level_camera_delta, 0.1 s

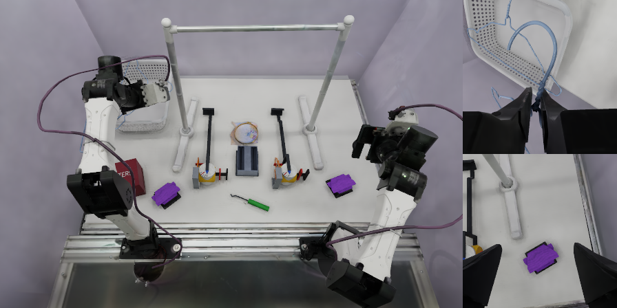R 416 681 423, 10 50 86, 99 0 -12, 86. L -316 687 591, 16 79 60, 23 56 -80, 12. Camera 956, 0 87 50, 100 0 0

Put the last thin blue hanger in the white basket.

R500500500500500500500 L494505534507515500488
